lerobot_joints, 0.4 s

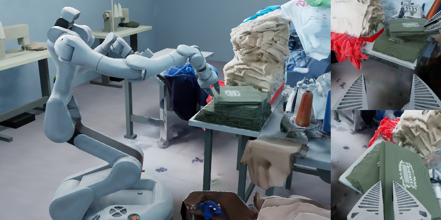R joints 0 -16 -67 -69 5 -30 50, 569 131 182, 38 56 -73, 89 0 46, 26. L joints 102 36 -49 -151 -107 74 51, 278 353 181, 76 0 -65, 0 -100 -1, 119. Base. Camera 338 -1857 806, -2 94 -34, 100 2 0
{"right_j1.pos": 0.3, "right_j2.pos": -16.2, "right_j3.pos": -66.8, "right_j4.pos": -69.1, "right_j5.pos": 5.4, "right_j6.pos": -30.0, "right_j7.pos": 50.2, "right_grip.pos": 22, "left_j1.pos": 101.8, "left_j2.pos": 36.1, "left_j3.pos": -48.8, "left_j4.pos": -151.3, "left_j5.pos": -106.8, "left_j6.pos": 74.0, "left_j7.pos": 51.4, "left_grip.pos": 99, "forward.pos": 0.0, "left.pos": 0.0, "turn_left.pos": 0.0}

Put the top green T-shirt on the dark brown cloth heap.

{"right_j1.pos": 0.1, "right_j2.pos": -15.6, "right_j3.pos": -67.0, "right_j4.pos": -67.4, "right_j5.pos": 5.3, "right_j6.pos": -28.8, "right_j7.pos": 49.8, "right_grip.pos": 22, "left_j1.pos": 101.8, "left_j2.pos": 36.1, "left_j3.pos": -48.8, "left_j4.pos": -151.3, "left_j5.pos": -106.8, "left_j6.pos": 74.0, "left_j7.pos": 51.4, "left_grip.pos": 99, "forward.pos": 0.0, "left.pos": 0.0, "turn_left.pos": 0.0}
